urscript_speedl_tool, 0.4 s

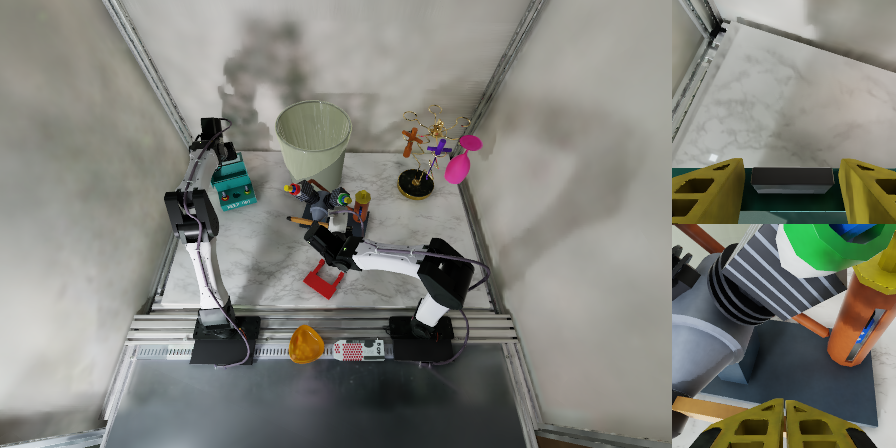R 24 807 477, 4 50 86, 100 -1 -4, 0. L -410 791 770, -24 73 64, 94 0 35, 48. Camera 952, 2 86 51, 100 -2 0

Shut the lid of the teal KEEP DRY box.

speedl(in_tool([0.001, -0.001, 0.000, 0.01, 0.00, 0.00]), a=5) # right
rq_move(255) # right
speedl(in_tool([0.000, 0.000, 0.000, 0.00, 0.00, 0.00]), a=5) # left
rq_move(139) # left
